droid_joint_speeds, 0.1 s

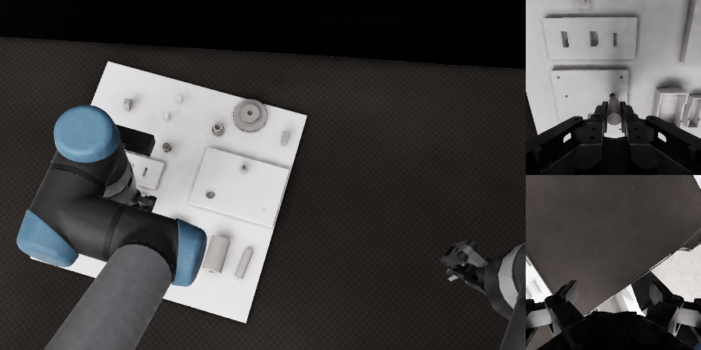R joints -203 -116 116 -89 -91 17, 328 -247 311, -1 -1 -100, -64 -77 1, 85. L joints -195 -76 119 -127 -90 -1, 481 260 62, -11 4 -99, -25 -97 -1, 15. Camera 239 20 1111, 28 1 -96, 4 -100 0

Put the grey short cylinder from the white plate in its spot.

[0.00, 0.00, 0.00, 0.00, 0.00, 0.00, 0.00, 0.00, 0.00, -0.01, 0.02, 0.01, 0.00, 0.99]
